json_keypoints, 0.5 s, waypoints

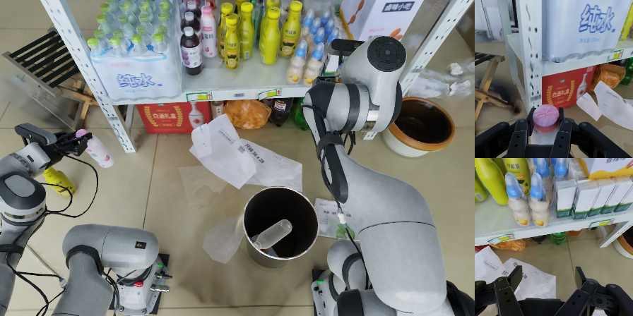R 474 -231 520, 57 -3 -82, -4 -100 0, 80. L 349 564 356, 86 -33 -39, -34 -94 6, 37. Camera -173 11 1138, 52 3 -85, 9 -100 2
{"right": {"points": [405.9, -227.5, 618.7, 476.3, -180.6, 519.9, 472.0, -280.6, 520.1]}, "left": {"points": [245.9, 603.7, 403.1, 339.2, 537.0, 357.6, 358.4, 590.7, 354.2]}}

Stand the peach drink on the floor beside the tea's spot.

{"right": {"points": [405.8, -227.3, 618.6, 476.2, -180.7, 519.9, 471.9, -280.3, 520.1]}, "left": {"points": [255.9, 627.0, 285.7, 351.2, 577.4, 231.2, 358.7, 596.0, 231.1]}}
